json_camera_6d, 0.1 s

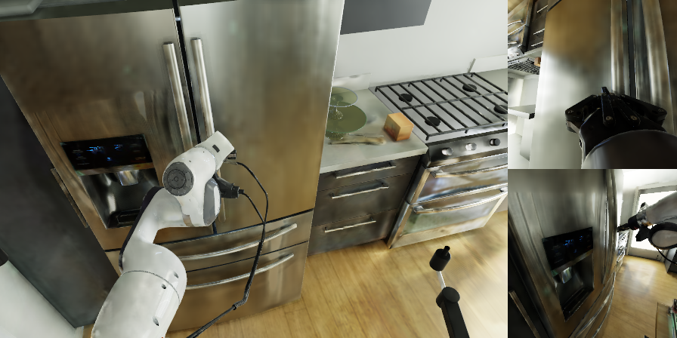R -98 -64 1005, 18 -26 95, -98 -8 17, 0. Camera 1322, -2 -74 -68
{"arm": {"position": [-0.098, -0.064, 1.005], "rotation": [-0.035, 0.962, 0.271, -0.983, -0.083, 0.167], "gripper": 0.000}}

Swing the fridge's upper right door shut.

{"arm": {"position": [-0.107, -0.076, 1.015], "rotation": [-0.066, 0.959, 0.277, -0.982, -0.112, 0.152], "gripper": 0.000}}
